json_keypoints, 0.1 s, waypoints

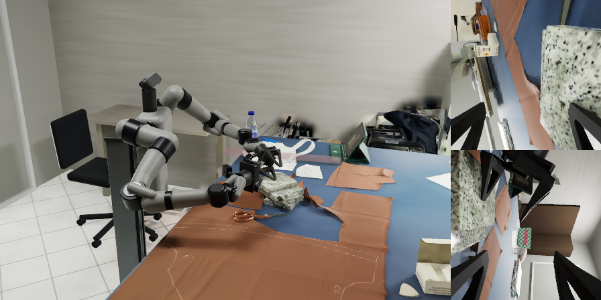R 492 -221 174, 55 83 -8, 5 6 100, 64. L 556 -105 127, 51 -74 -44, -23 37 -90, 77. Base. Camera 485 -1689 793, -8 94 -34, 100 8 0
{"right": {"points": [425.7, -320.7, 183.4, 489.8, -223.4, 132.5, 493.9, -218.5, 216.1]}, "left": {"points": [494.7, -16.6, 179.8, 544.5, -87.4, 83.5, 567.2, -123.5, 170.8]}, "base": [0.0, 0.0, 0.000]}

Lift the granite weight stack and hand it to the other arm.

{"right": {"points": [425.0, -319.9, 181.9, 489.1, -222.2, 132.0, 493.7, -218.4, 215.5]}, "left": {"points": [494.6, -13.8, 183.3, 541.8, -81.8, 83.1, 567.3, -121.0, 171.6]}}
